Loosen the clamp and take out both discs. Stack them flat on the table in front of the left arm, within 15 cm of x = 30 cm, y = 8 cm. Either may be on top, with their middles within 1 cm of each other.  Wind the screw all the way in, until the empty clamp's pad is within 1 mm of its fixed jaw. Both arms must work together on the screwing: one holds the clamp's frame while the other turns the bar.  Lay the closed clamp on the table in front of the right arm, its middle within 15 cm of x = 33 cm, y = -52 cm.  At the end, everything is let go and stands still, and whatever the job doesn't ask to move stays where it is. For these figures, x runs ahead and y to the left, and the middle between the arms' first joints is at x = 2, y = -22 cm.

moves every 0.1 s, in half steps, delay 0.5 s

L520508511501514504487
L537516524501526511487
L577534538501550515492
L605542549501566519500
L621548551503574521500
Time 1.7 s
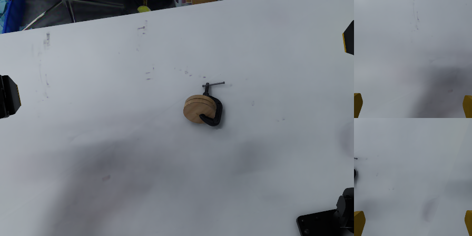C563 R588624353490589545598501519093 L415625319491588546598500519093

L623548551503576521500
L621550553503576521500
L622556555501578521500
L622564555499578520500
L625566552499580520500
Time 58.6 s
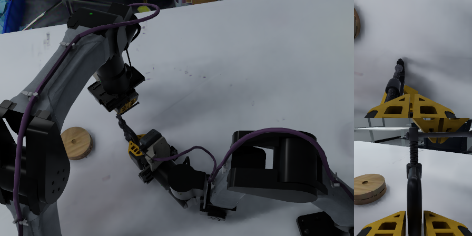C563 R472684328431507572572500570013 L471673340506600493576500565000

R498518491497490495490 L430504458489482503500
R498518491495492495490 L417510488488474505500
R498518491495492495490 L420516523491470504500
R498518491495492495490 L427518546493472504500
R498518491495492495490 L451518564497480503500
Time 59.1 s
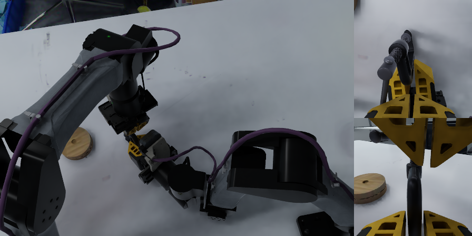C563 R472684328430507571571498570013 L472673324505599487580504560000

R498518491495492497490 L471520583499486504500
R498518491495492497490 L504520594505498503500
R498518491495492495490 L528518594510506502500
R498518491495490495490 L554516571510514502500
R499518489497490495490 L573516555510520502500
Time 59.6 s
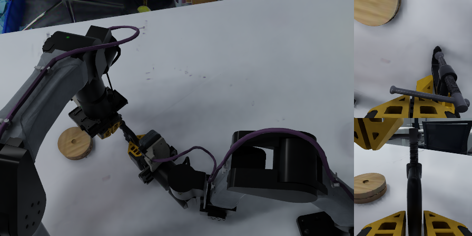C563 R472684328430507571571498570013 L459673327508599485569505573000

R497518489498490493490 L587512515506526501500
R497518489498490493490 L588508485504528501500
R497518489498490493490 L573508456500526502500
R497518489498490493490 L559508438496524501500
R497518489498490493490 L527504416489518501500
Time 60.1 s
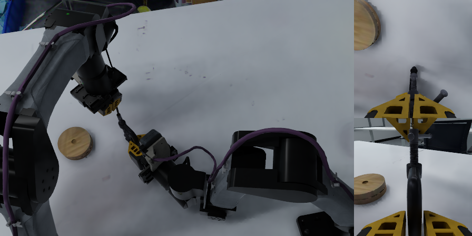C563 R472684328431507572572500569013 L464673341507599491571501571000

R497518489498490493490 L499500411487510503500
R497518489498490493490 L463500423489498503500
R496518491497490495490 L442498436491490504500
R498518491495490495490 L426506467489480503500
R498518491495490495490 L418512500491472504500
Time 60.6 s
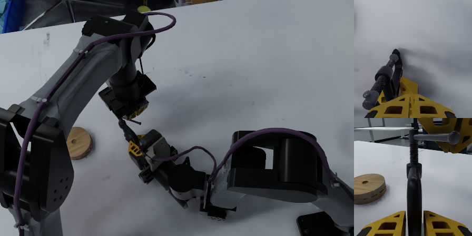C563 R472684328431507572572499570013 L475674331504599489581503558000

R498518491495490495490 L423516535493470504500
R498518491495490495490 L432518551493472502500
R498518491495492495490 L458518570497482503500
R498518491495492497490 L476520589501488502500
R498518491495492495490 L510520593507500504500
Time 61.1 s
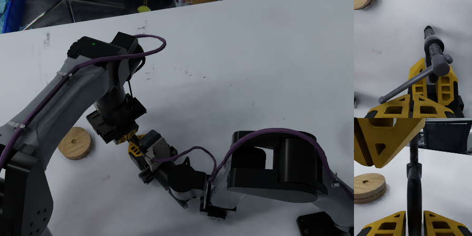C563 R472684328430507572572498570013 L466673323506599486576505565000

R498518491495490495490 L536518589510508502500
R498518491495490495490 L560516566510516502500
R497518489497490495490 L579514548510522502500
R498518491498490493490 L587512507506528501500
R498518491498490493490 L587508480502528500500
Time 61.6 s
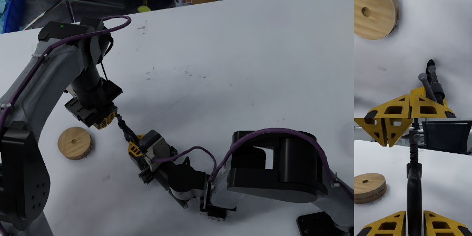C563 R472684328430507571572498570013 L458674335509599487567504574000

R497518489498490493490 L569510453498526501500
R497518489498490493490 L556508431493524502500
R496518491498490493490 L521506415489516503500
R497518489498490493490 L491500411487508503500
R497518489497490495490 L464498429489498503500
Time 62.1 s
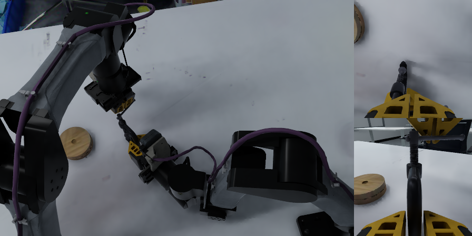C563 R472684328431507572572500569013 L470673340506599492575501566000

R498518491497490495490 L454498443489492501500
R498518491495490495490 L456502462491490502500
R498518491495490495490 L456504477493488504500
R498518491495490495490 L472502487495494503500
R496518491495490495490 L485500492
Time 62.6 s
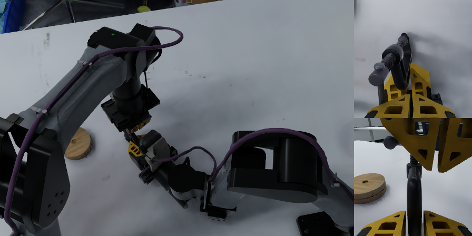C563 R472684328430507572572498570013 L473673325504599487581505558000

R496518491495490495490 L491500494
R498518491495490495490 L493500494
R498518491495490495490 L493500494
R498518491495490495490 L493500494
R498518491495490495490 L493500494
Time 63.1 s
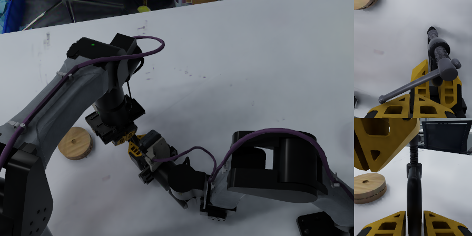C563 R472684328430507572572498570013 L468674322504599485578506562000

R498518491495490495490 L493500494
R498518491497490495490 L493500494
R496518491497490495490 L495500495
R496518491495490495490 L495500495
R498518491495490495490 L497500495
R498518491495490495490 L497500495
R498518491495490495490
R498518491495490495490 L500500506
R498518491495492495490 L502500509
R498518491495492495490 L502500509
R498518491495490495490 L487500519504494499500
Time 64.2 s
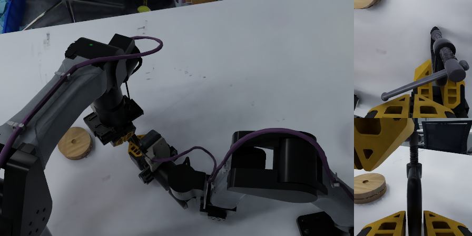C563 R472684328430507572572498570013 L467674320503598482578509562000

R498518491495490495490 L471502532504486499500
R498518491495490495490 L453508548502478500500
R496518491495490495490 L446514561502474500500
R498518491495490495490 L456516580504478501500
R498518491495490495490 L466522588504482501500
R498518491495490495490 L500520593506494500500
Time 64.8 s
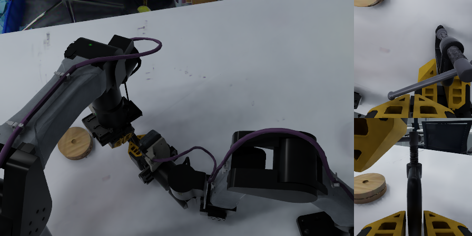C563 R472684328430507572572498570013 L464674321504598482575509565000

R496518491497490495490 L527516591509502498500
R498518491495490495490 L557514578511512497500
R498518491495490495490 L575512564509518496500
R498518491495490495490 L589506524507524498500
R498518491495490495490 L594500496505526497500
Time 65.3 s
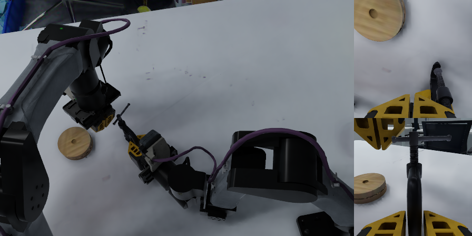C563 R472684328430507572572498570013 L456675333506599485566507575000

R498518491495492495490 L579500462500526498500
R498518491495492495490 L571496446499524498500
R496518491495490495490 L541496428494518499500
R498518491495490495490 L521496408488512499500
R498518491495490495490 L484502414485500501500
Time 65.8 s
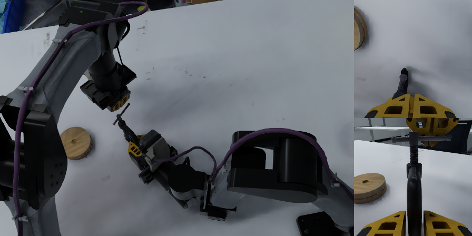C563 R472684328430507572572498570013 L467674342506599491573502568000

R498518491495490495490 L462502427486492499500
R498518491495492497490 L448506454488482499500
R498518491495492497490 L435512480488476499500
R498518491495492497490 L435518513490472500500
R498518491495492497490 L440520535492472498500
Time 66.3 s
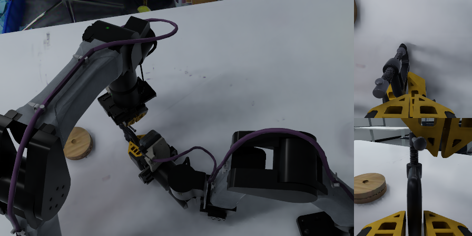C563 R472684328430507571571498570013 L473673330503599489581504559000

R498518491495492497490 L457520557497478497500
R498518491495492497490 L470522581500482498500
R498518491495492497490 L506522594507494498500
R498518491495492497490 L535520593509504496500
R498518491495492497490 L563516577511512497500
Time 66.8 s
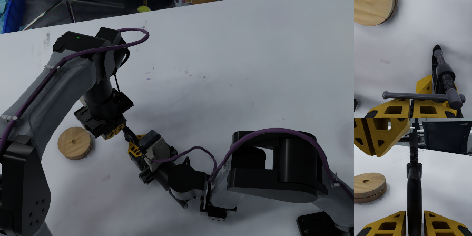C563 R472684328430507571571497570013 L459674326505599484570508571000

R498518491495492497490 L583514564511518497500
R498518491495490495490 L596508522507524496500
R496518491497490495490 L597502491505526495500
R496518491497490495490 L584504461501524496500
R498518491497490495490 L574502444497524497500
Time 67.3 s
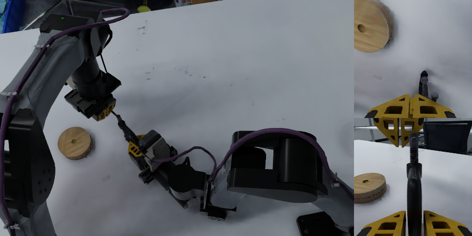C563 R472684328430507572572499570013 L459674341506599489568504573000

R496518491497490495490 L543498426493516496500
R496518491497490495490 L521498408486510497500
R496518491497490495490 L484502414484498496500
R498518491495490495490 L460502428486490497500
R498518491495492497490 L446508460488480499500
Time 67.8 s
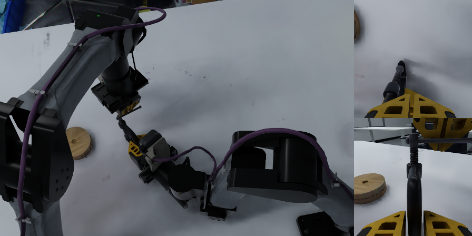C563 R472684328431507572572499570013 L471674338502600492579503562000

R498518491495492497490 L435514488488474499500
R498518491495492497490 L437518521492472500500
R498518491495492497490 L441520539492472498500
R498518491495492497490 L462522561497478497500
R498518491495492497490 L477524583500484498500
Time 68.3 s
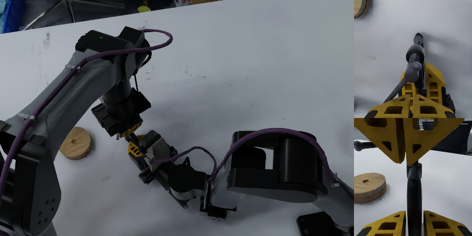C563 R472684328430507571571497570013 L468673324503599486579507561000

R498518491495492497490 L514522594507496498500
R498518491495492497490 L541520593511504497500
R498518491495492497490 L567516572511514497500
R498518491495490495490 L585514556511518497500
R498518491495490495490 L597508518507524496500
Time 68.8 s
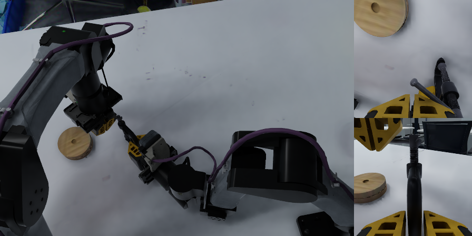C563 R472684328430507571571498570013 L456675331505599484567508574000

R496518491497490495490 L596502487503526495500
R496518491497490495490 L582504459499524496500
R498518491497490495490 L571502439497522497500
R496518491497490495490 L536498422493514496500
R496518491497490495490 L510496408488508497500
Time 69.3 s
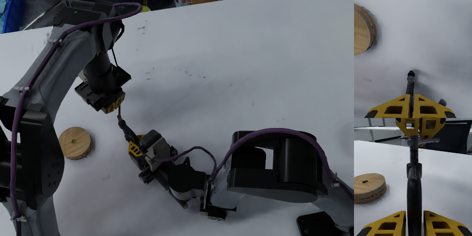C563 R472684328431507572572499570013 L466674341505599490573504568000

R496518491497490495490 L476500422486496497500
R498518491495490495490 L458500438488486497500
R498518491495492495490 L443510472488478499500
R498518491495492497490 L435518496488472499500
R498518491495492497490 L438522526490472498500
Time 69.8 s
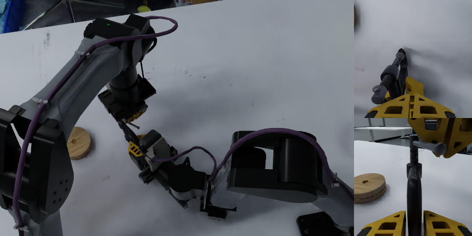C563 R472684328430507572572499570013 L473674331502599489581505558000

R498518491495492497490 L444524542492472498500
R498518491495492497490 L466526564496480499500
R498518491495492497490 L485526585502486499500
R498518491495492497490 L520522594509498496500
R498518491495492497490 L546518590511506497500
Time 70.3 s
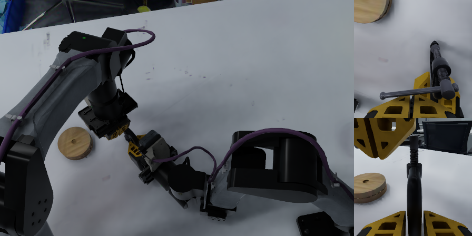C563 R472684328430507571571498570013 L460674326504599484572508569000

R498518491495492497490 L571514571511514497500
R498518491495490495490 L588512553511520497500
R496518491497490495490 L597508509507524496500
R496518491497490495490 L596504478503526495500
R496518491497490495490 L579504454499524496500
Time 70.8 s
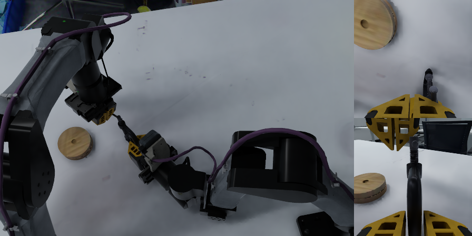C563 R472684328430507572572499570013 L458675339506599487567506574000

R496518491497490495490 L565502436497522497500
R496518491497490495490 L532496419491512496500
R496518491497490495490 L504496408486504497500
R498518491497490495490 L477500426486494497500
R498518491495490495490 L466498446490490498500
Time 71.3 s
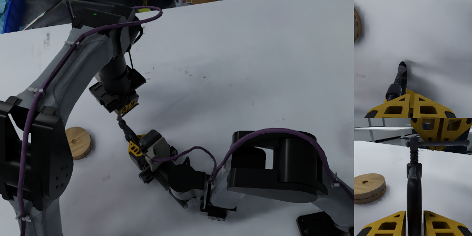C563 R472684328431507572572499570013 L470675340502600490577505563000

R498518491495492495490 L467500467490488498500
R498518491495492497490 L470504478492488498500
R498518491495492497490 L485504486495490497500
R498518491495492497490 L497502489497494497500
R498518491495492497490 L503498495
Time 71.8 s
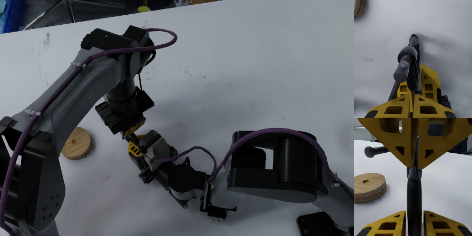C563 R472684328430507571571498570013 L470674325502599486580507560000

R498518491495492497490 L507498498
R498518491495492497490 L507498498
R498518491495492495490 L507498498
R498518491495492497490 L507498498
R498518491495492497490 L507498498
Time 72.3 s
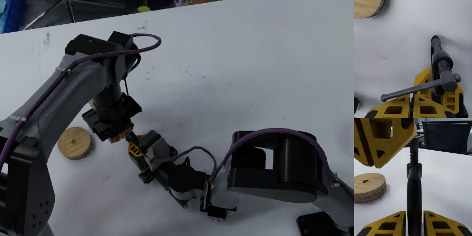C563 R472684328430507571571498570013 L466674323502599484578509562000

R498518491495492497490 L504498499
R498518491495492497490
R498518491495492497490
R498518491495492497490
R498518491495492495490
R498518491495492497490 L489504503498496501500
R498518491495492497490 L476510506496492501500
R498518491495492495490 L457516524494484500500
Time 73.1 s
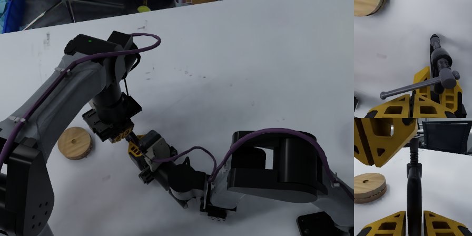C563 R472684328430507571571498570013 L466674323503599484577508563000

R498518491495492497490 L443522539493476502500
R498518491495492497490 L444524560495478503500
R498518491495492497490 L454526579500482502500
R498518491495492497490 L485526593505492503500
R498518491495492495490 L513524598510502502500
R498518491495492495490 L547522586512514501500
